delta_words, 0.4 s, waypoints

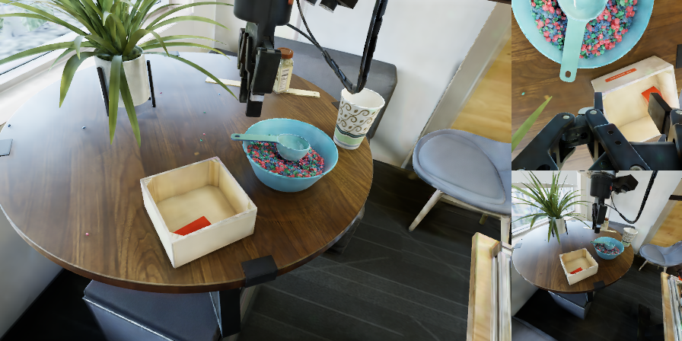R 19 250 425, -3 99 -17, 20 -16 -97, 48. Camera 419, 7 67 74, 99 -11 0

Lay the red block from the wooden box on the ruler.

R left 62 down 50 near 98 tipnear 3 ccw 21 tipright 5 close 1
